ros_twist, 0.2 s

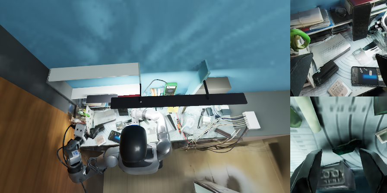R 323 22 12, 39 0 -92, 0 100 0, 48. L 161 274 258, 76 -30 -58, -36 -93 1, 82. Camera -25 -38 1046, 42 -2 -91, -6 -100 -1

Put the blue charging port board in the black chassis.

right_twist: {linear: {x: 0.004, y: 0.004, z: 0.000}, angular: {x: 0.00, y: 0.00, z: 0.00}}
right_gripper: {position: 0.046}
left_twist: {linear: {x: 0.000, y: 0.000, z: 0.000}, angular: {x: 0.00, y: 0.00, z: 0.00}}
left_gripper: {position: 0.082}
